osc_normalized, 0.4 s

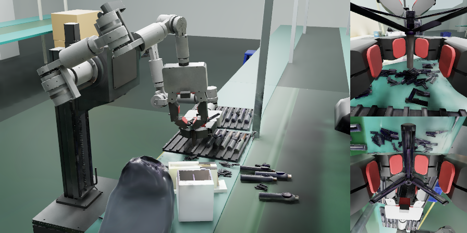R 435 -90 195, 6 14 -99, -98 -17 -8, 3. L 433 -37 138, 7 -100 0, -99 -7 -12, 2. Camera 935 -1681 852, -32 88 -34, 94 34 0

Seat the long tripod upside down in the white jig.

[-0.003, -0.005, 0.020, -0.012, 0.001, 0.001, 0.49, 0.002, -0.002, -0.005, 0.004, 0.002, 0.002, 1.00]
